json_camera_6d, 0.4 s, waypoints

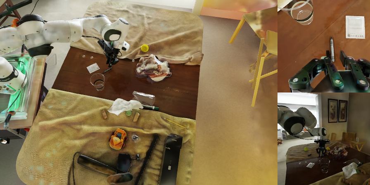R -211 -201 1438, -36 66 66, -57 -72 40, 30. Camera 1252, 0 -46 -89
{"arm": {"position": [-0.211, -0.201, 1.438], "rotation": [-0.738, 0.232, -0.633, -0.570, -0.716, 0.402], "gripper": 0.030}}

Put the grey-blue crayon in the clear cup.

{"arm": {"position": [-0.209, -0.179, 1.483], "rotation": [-0.698, 0.225, -0.680, -0.592, -0.716, 0.371], "gripper": 0.030}}
